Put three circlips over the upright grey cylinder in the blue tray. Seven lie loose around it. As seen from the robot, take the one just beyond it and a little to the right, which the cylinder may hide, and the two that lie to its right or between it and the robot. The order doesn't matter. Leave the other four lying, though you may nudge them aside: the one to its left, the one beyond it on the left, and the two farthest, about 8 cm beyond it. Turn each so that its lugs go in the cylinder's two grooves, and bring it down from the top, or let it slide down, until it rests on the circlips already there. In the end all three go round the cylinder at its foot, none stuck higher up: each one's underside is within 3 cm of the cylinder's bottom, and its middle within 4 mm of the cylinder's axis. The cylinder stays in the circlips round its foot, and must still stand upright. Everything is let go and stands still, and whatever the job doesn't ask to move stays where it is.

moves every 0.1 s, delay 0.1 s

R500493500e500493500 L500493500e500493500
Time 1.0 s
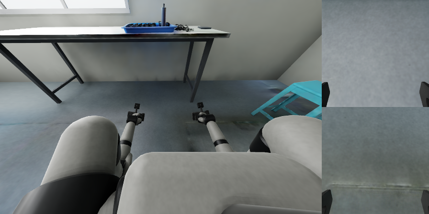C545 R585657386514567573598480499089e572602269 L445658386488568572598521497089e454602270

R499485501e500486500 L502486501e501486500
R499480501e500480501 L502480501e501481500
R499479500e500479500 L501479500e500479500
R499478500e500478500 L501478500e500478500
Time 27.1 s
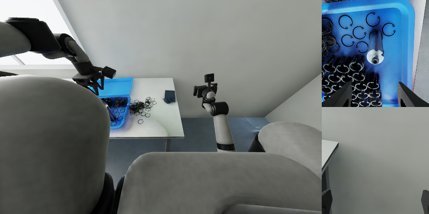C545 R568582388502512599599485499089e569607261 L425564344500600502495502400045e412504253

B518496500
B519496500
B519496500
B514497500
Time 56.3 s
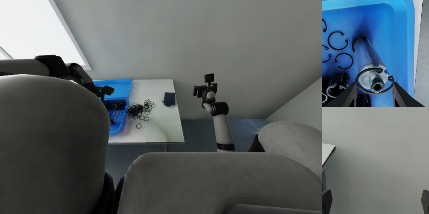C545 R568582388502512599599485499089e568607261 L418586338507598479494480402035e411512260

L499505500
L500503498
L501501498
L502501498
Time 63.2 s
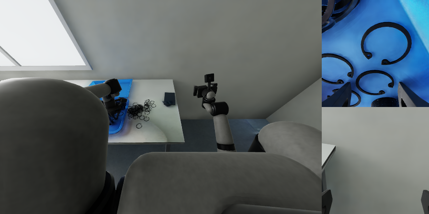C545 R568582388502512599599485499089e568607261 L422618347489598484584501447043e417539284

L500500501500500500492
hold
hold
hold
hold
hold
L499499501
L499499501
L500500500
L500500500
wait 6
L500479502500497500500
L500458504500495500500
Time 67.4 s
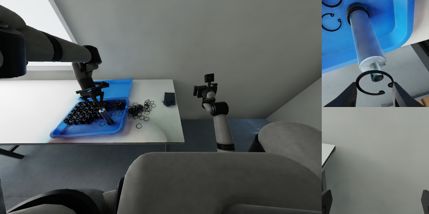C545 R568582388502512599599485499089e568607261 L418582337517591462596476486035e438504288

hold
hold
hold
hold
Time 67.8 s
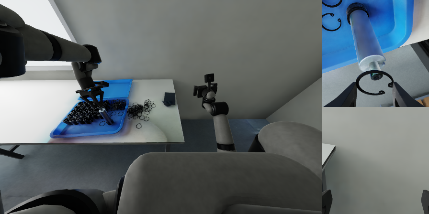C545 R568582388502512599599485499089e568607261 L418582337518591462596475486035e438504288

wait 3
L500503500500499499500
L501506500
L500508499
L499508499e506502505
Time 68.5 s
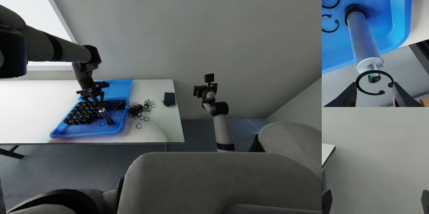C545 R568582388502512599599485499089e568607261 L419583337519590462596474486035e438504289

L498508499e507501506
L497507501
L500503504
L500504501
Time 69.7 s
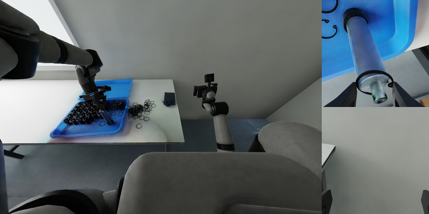C545 R568582388502512599599485499089e568607261 L420588336519590462596474486035e440505290

L500504498
L499505499
L499506500
L499507500e505504506
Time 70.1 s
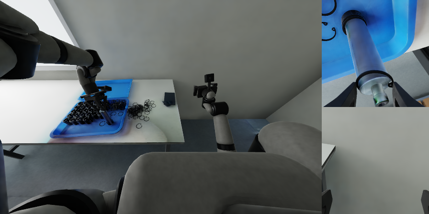C545 R568582388502512599599485499089e568607261 L420589336519591462595474486035e440505290

L498506500e505503506
L498503501
L500501502
L500501501500500500511
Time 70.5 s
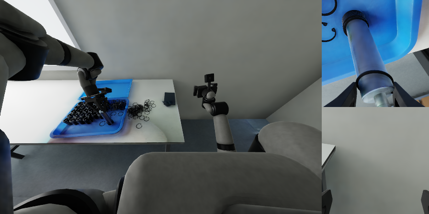C545 R568582388502512599599485499089e568607261 L420591336519590461596474487035e441506292

L499501501500500500511
L499501501500500500507
hold
hold
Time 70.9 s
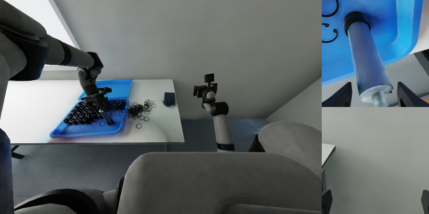C545 R568582388502512599599485499089e568607261 L420591336519590462596474487044e441506292

hold
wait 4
L500486500
L500474500
L499472504506500505500
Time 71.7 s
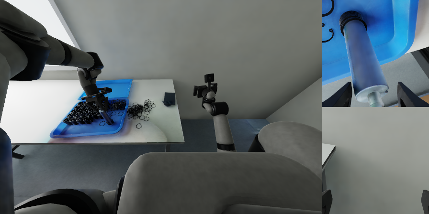C545 R568582388502512599599485499089e568607261 L420587336521590461595472488044e441504290

L499477506512499508500
L501481504513498507500
L496480503514497508500
L496480503514497508500
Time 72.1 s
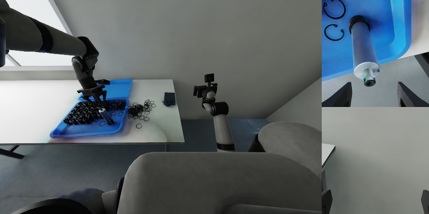C545 R568582388502512599599485499089e568607261 L420580339511597478598486484044e438498283

L498480502513497508500
L497481502513497508500
L498481502513497508500
L498487501508499504500e501490484
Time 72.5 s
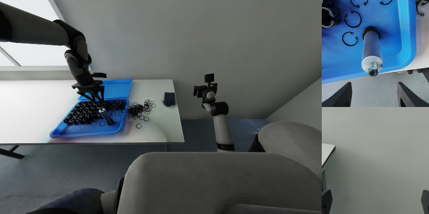C545 R568582388502512599599485499089e568607261 L420574341502600495599497486044e434494274

L499493499e504494494
L499497499
L500498501
L500498500
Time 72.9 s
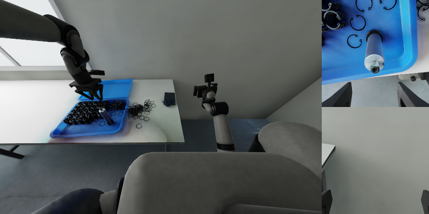C545 R568582388502512599599485499089e568607261 L420572340500600499599500486044e434492271

L500498500
L500498500
L500498500
hold
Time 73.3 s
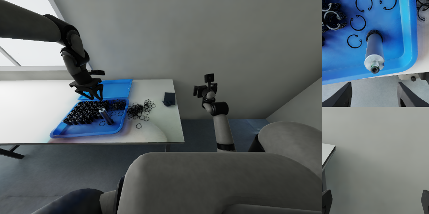C545 R568582388502512599599485499089e568607261 L420572341500600499599500486044e434492271

hold
hold
hold
hold
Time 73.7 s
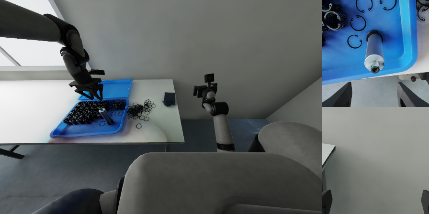C545 R568582388502512599599485499089e568607261 L420572341500600499599500486044e434492271

hold
hold
hold
hold
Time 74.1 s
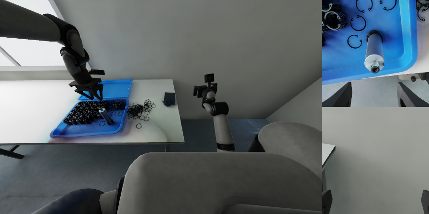C545 R568582388502512599599485499089e568607261 L420572341500600499599500486044e434492271

done
